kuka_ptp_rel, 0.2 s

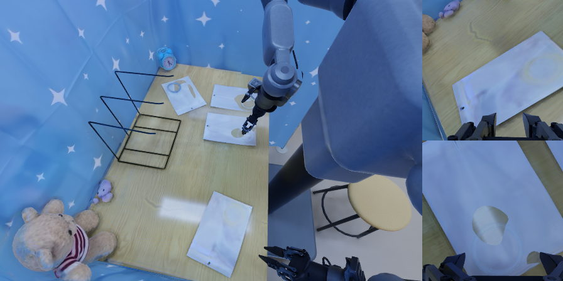R joints 8 37 -90 137 136 37 74, 205 -173 67, 15 -8 -99, -46 -89 1, 88. L joints 146 -72 -52 -127 15 -12 9, 131 296 98, 75 -20 -63, -53 -74 -40, 33. Camera 289 319 764, 8 -49 -87, -99 -16 0

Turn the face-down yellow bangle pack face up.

R: PTP_REL {A1 0.13, A2 0.01, A3 0.03, A4 0.14, A5 0.02, A6 0.08, A7 0.06}
R: GRIP(89.0)
L: PTP_REL {A1 -4.07, A2 -2.29, A3 7.02, A4 4.54, A5 28.73, A6 0.61, A7 -16.03}
L: GRIP(19.6)
